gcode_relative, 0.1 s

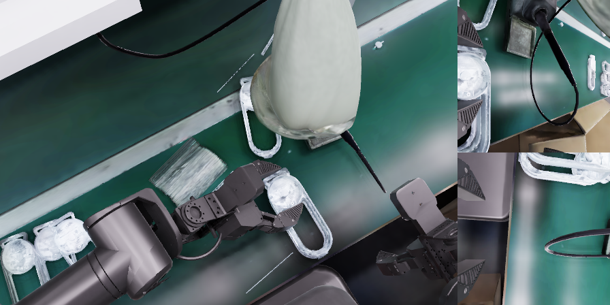R 103 -320 50, 20 -1 -98, 8 -100 2, 81. L 288 -187 64, 2 -77 -64, -100 -1 -2, 71. Camera 146 11 1051, 25 -14 -96, -49 -87 0

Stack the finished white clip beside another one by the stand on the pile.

T1 G91 G1 X0.0 Y0.0 Z0.0 A0.0 B0.0 C0.0 S81.6
T2 G91 G1 X0.5 Y-1.1 Z-2.2 A0.0 B0.0 C0.0 S58.0
